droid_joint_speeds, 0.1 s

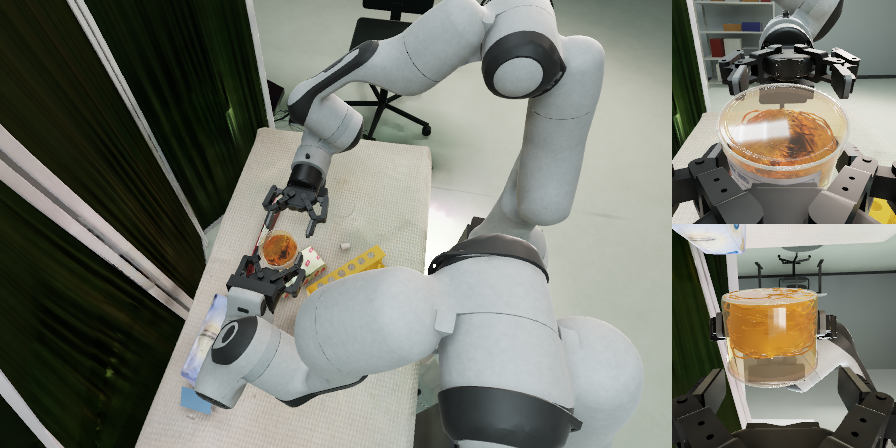R joints -5 17 4 -126 86 95 -7, 522 -11 279, 1 100 -9, -100 1 2, 85. L joints -7 20 9 -123 -83 95 98, 531 27 240, -2 -98 -20, -100 2 1, 78. Camera 319 378 1002, 12 -51 -85, -97 -24 0

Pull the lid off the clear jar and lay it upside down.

[-0.02, 0.03, 0.02, 0.03, -0.01, -0.02, 0.00, 0.00, 0.00, 0.00, 0.00, 0.00, 0.00, 0.00, 0.00, 0.55]
